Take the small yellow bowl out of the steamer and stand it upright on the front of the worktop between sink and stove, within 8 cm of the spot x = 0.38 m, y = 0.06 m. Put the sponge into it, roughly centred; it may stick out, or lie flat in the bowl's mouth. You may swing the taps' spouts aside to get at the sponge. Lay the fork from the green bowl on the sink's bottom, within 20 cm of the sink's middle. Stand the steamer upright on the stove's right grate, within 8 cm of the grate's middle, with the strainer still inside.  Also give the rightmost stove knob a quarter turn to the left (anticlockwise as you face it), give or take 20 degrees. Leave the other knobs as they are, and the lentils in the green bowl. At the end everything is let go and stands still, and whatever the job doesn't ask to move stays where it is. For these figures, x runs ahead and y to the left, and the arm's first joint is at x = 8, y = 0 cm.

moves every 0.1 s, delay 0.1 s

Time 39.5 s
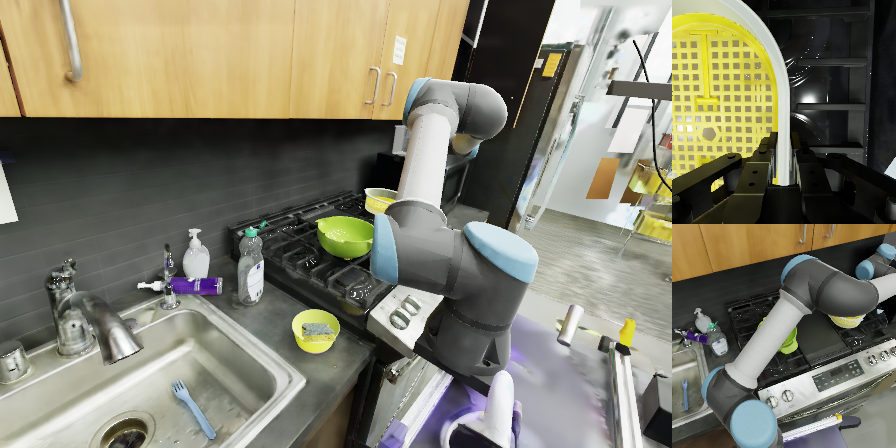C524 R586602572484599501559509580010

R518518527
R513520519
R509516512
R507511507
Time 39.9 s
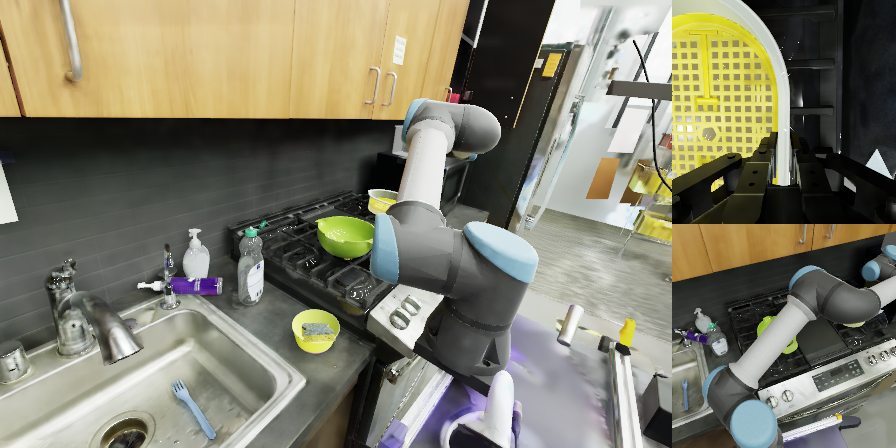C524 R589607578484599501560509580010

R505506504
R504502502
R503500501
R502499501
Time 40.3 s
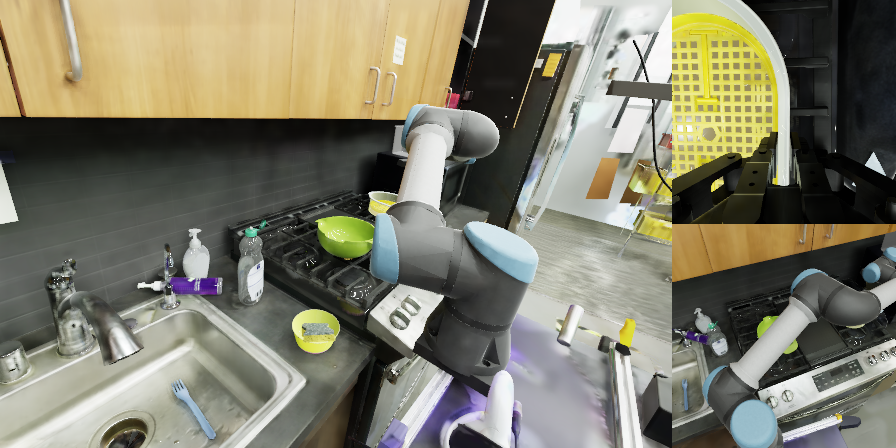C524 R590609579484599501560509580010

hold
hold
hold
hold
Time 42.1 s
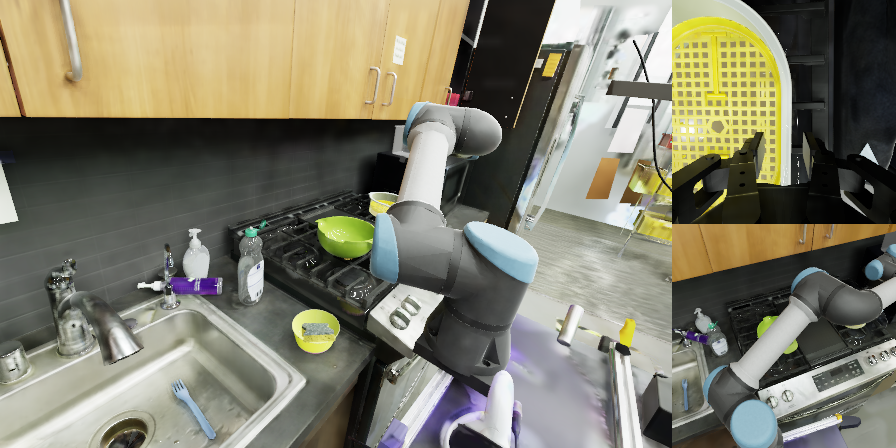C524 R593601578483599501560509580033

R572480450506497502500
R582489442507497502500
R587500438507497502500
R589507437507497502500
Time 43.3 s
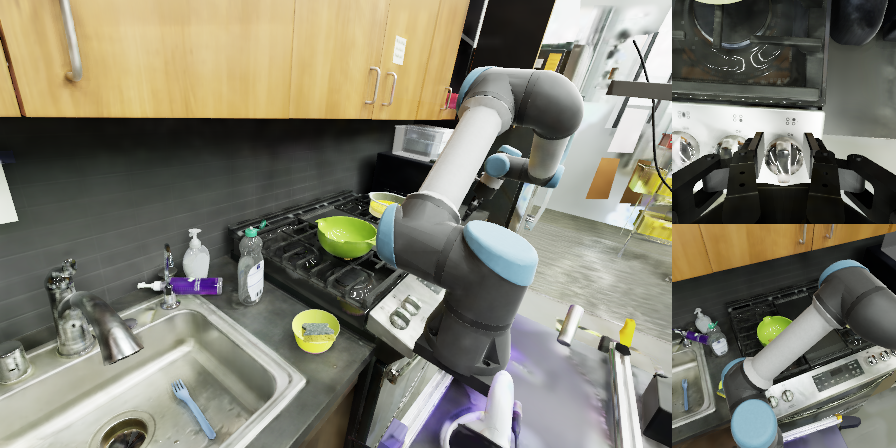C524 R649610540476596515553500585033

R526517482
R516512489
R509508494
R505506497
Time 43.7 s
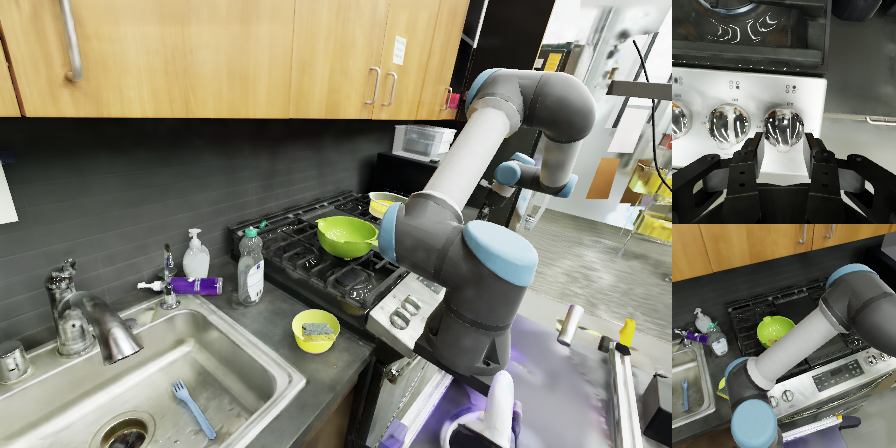C524 R655613536476596517552498585033

R503505498
R502505498
R501505499
R500504499
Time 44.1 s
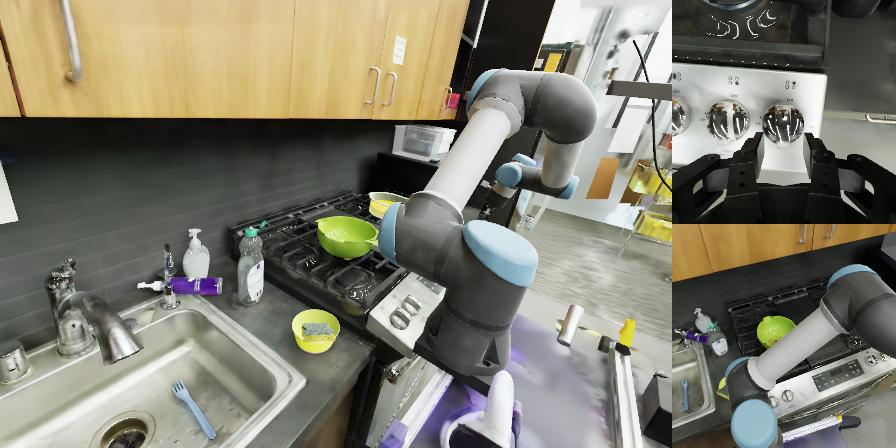C524 R656614536476595517552498585033

R500502500
hold
hold
hold
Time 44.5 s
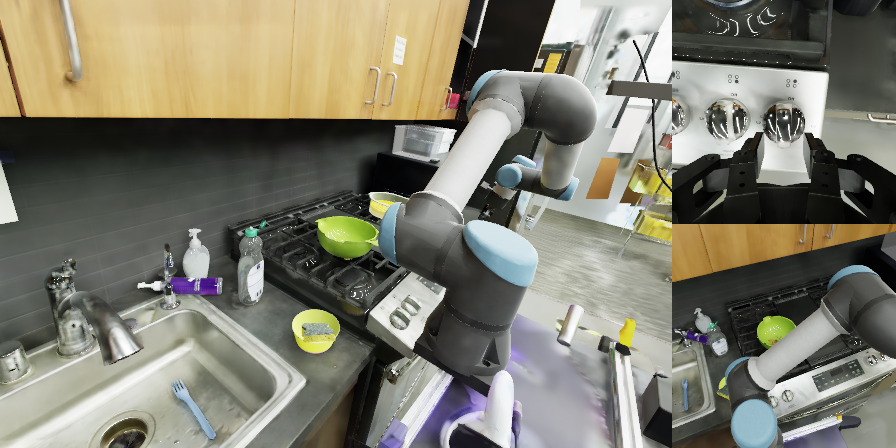C524 R656615536476595517552498585033

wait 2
R498507501
R496516503
R495523504
R493528505
R493528505
R492526504
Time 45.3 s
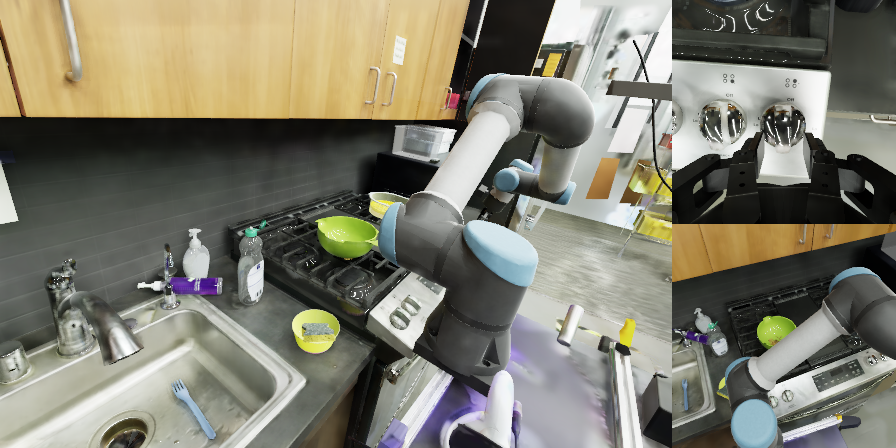C524 R655620537476595517552498585033

R494519503
R495513502
R496508501
R497505501
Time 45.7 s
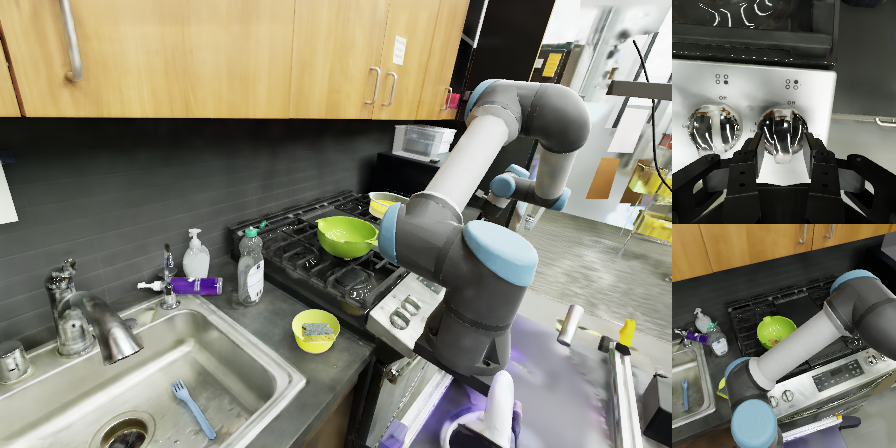C524 R654624537476595517553498585033

R498503500
R498502500
hold
hold
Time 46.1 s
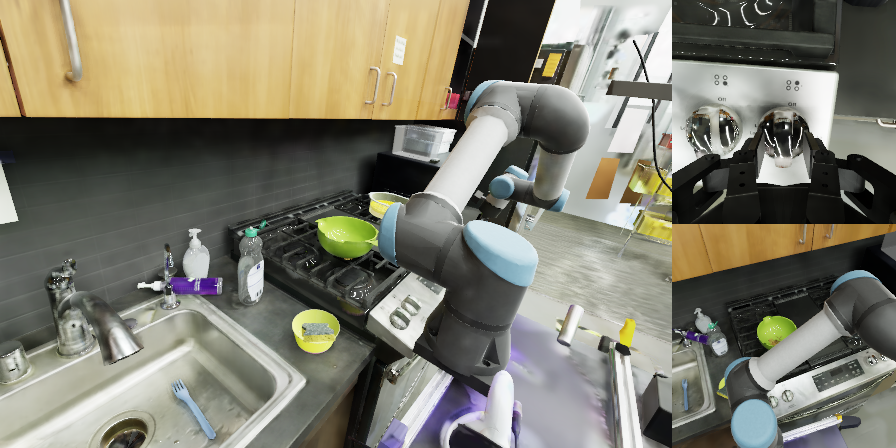C524 R653625537476595517552498585033

hold
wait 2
R501499500500500500489
R501499500500500500489
R501499500502491498489
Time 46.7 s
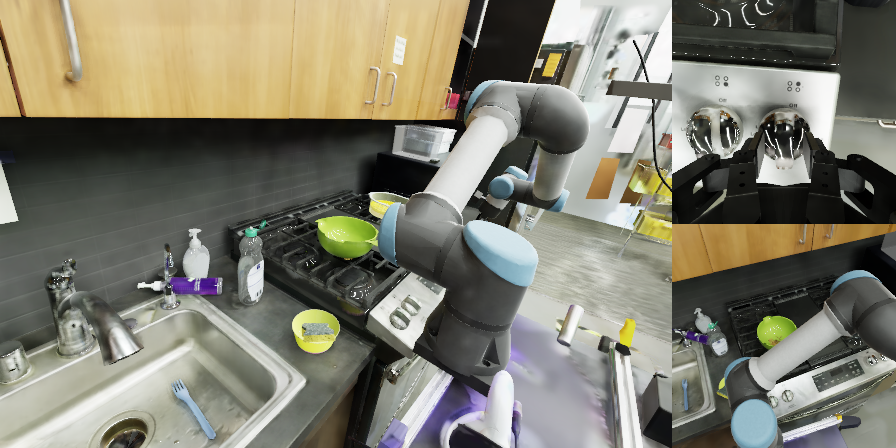C524 R653625537476595517552498585032

R501499500504482496490
R501499500508467494500
R501499500511454491500
R500499501515440489500
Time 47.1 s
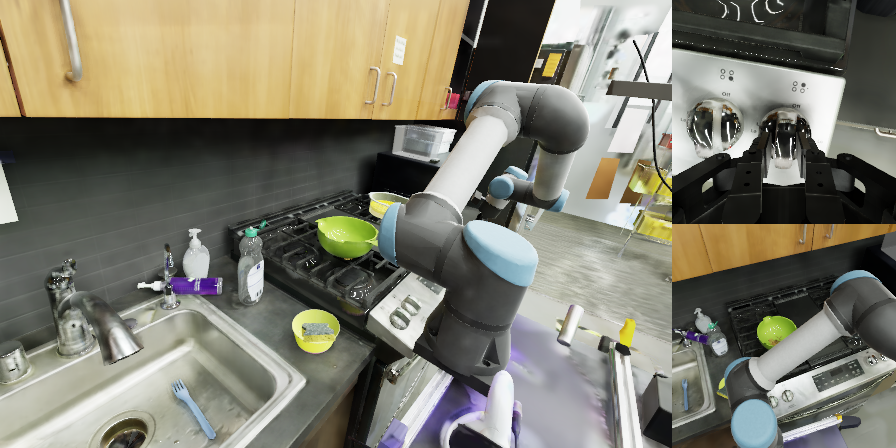C524 R653625537476596517536493593022

R500499501517431487500
R500499501519424486500
R500499501520421485500
R501499501519422486500
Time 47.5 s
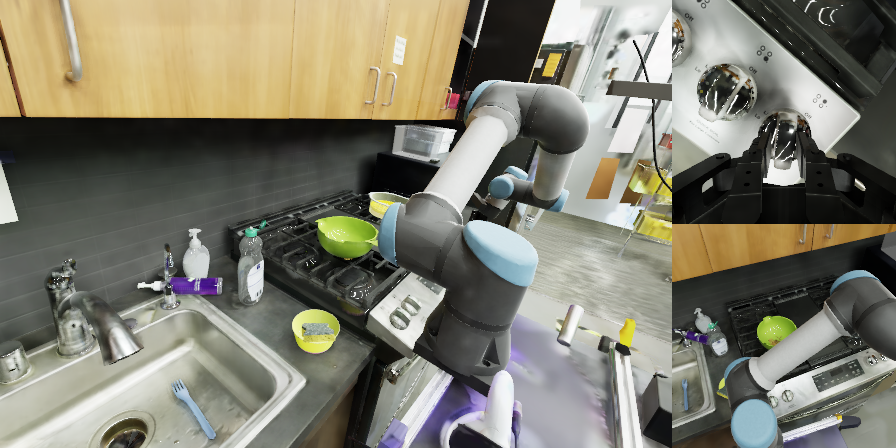C524 R653625537476596517478478595022

R501499501519425486500
R501499500516436488500
R500499500513447490500
R500499500509464493500
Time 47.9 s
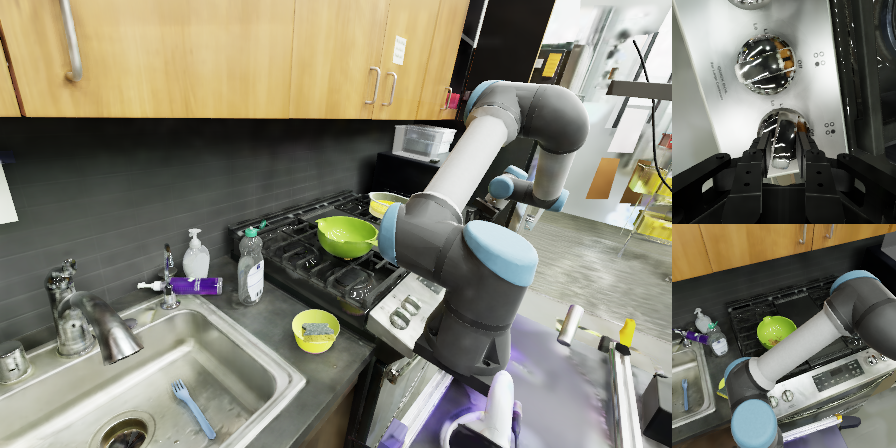C524 R653625537476596517427471562022

R500499500506477496500
R501499500503488498500
R501499500502494499500
hold
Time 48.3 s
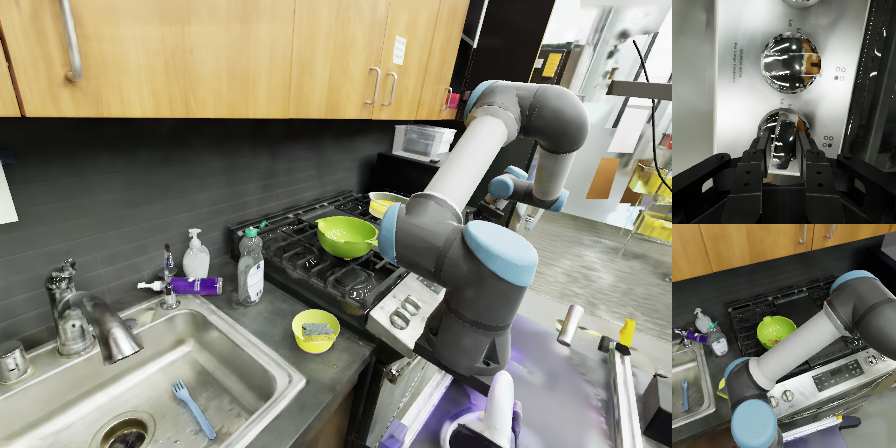C524 R653625537476596517416471546022

hold
hold
hold
hold
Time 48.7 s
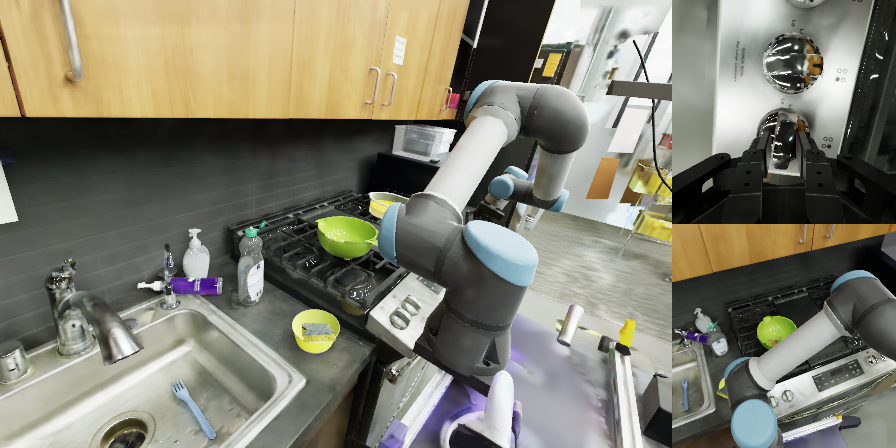C524 R653625537476595517415470544022

R501499500500500500528
R501499500500500500528
R502493499500500500528
R503487498500500500527
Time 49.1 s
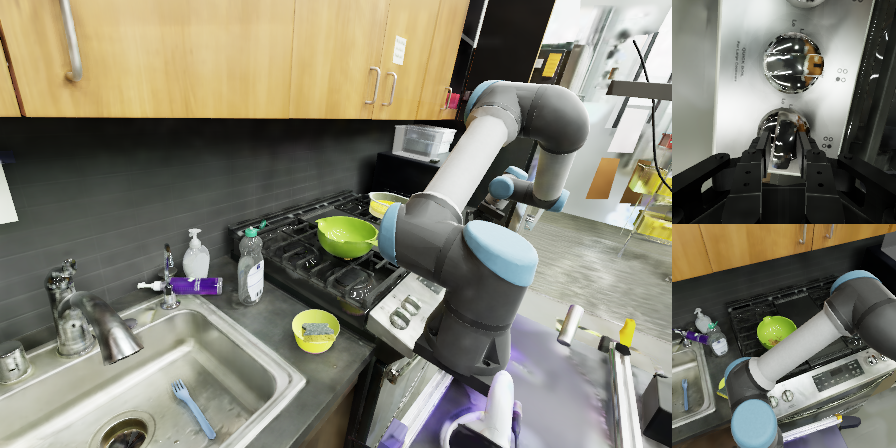C524 R653625537476595517415470544036

R506475496500500500513
R509463494
R511456493
R512452492
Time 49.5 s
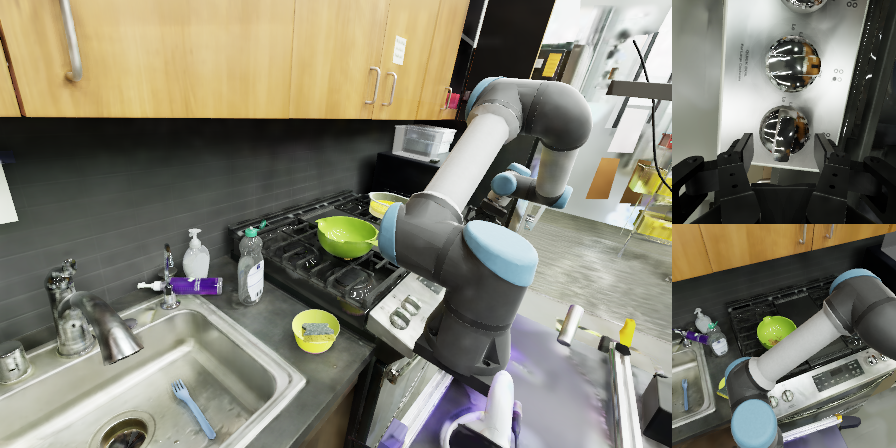C524 R655620536475595517415470544050

R510457494
R509463495
R506474497
R504483498
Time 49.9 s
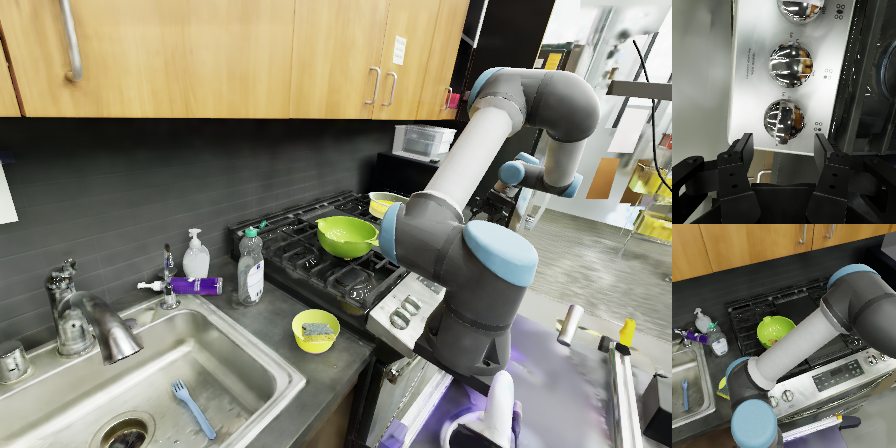C524 R657611535475595517416470544050

R503489500
R502493500
R502495501
R501495501
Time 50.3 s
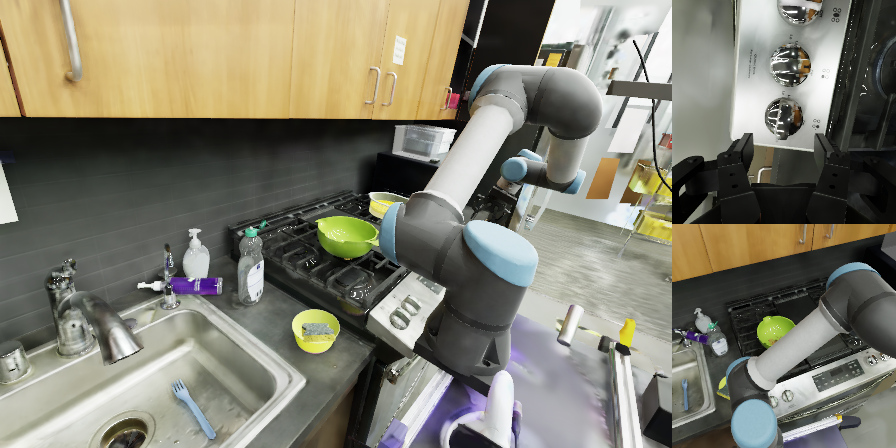C524 R657609534475595517416470544050

R501496501
R501497501
hold
hold
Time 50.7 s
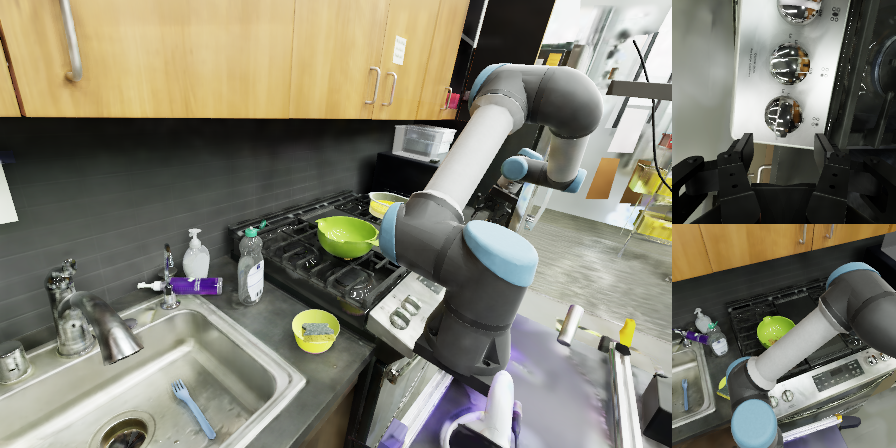C524 R658608534476595517415470544050

hold
hold
hold
hold
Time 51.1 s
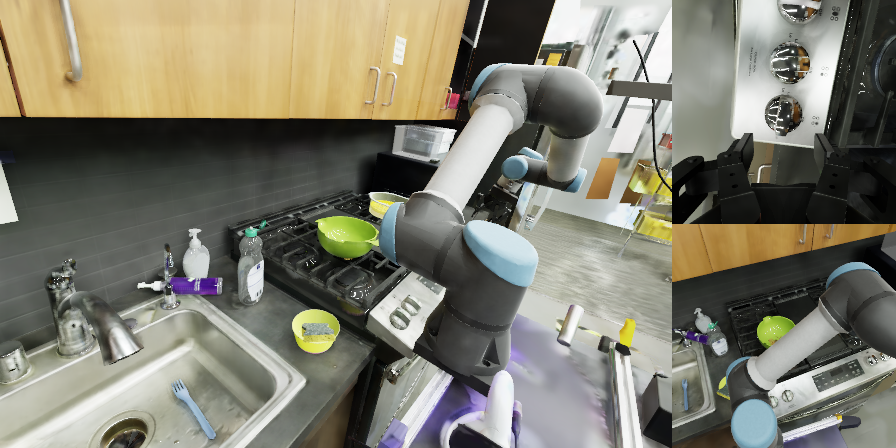C524 R658608535476595517415470544050

hold
hold
hold
hold
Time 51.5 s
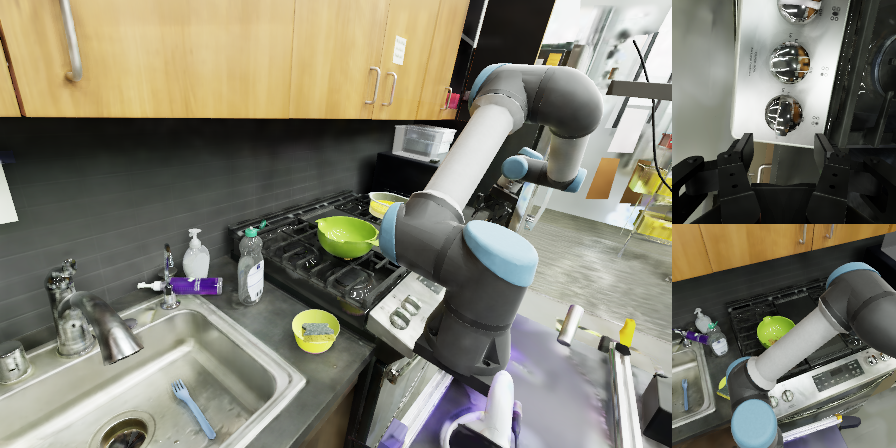C524 R658608535476595517415470544050

hold
hold
hold
hold
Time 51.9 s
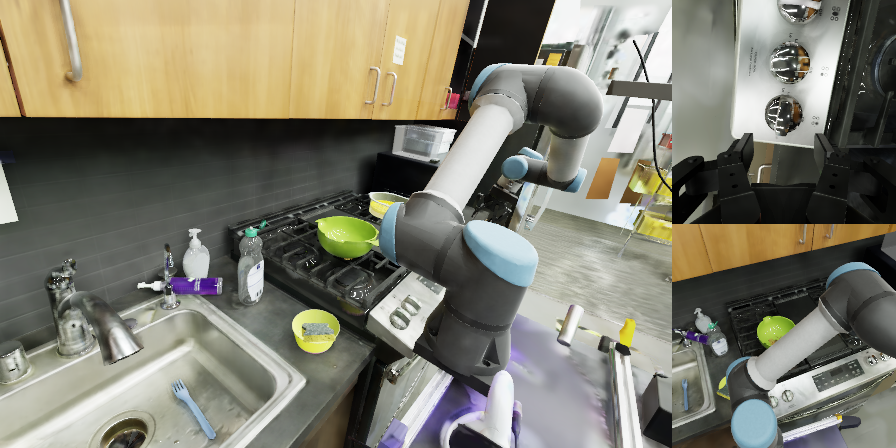C524 R658608535476595517415470544050

done
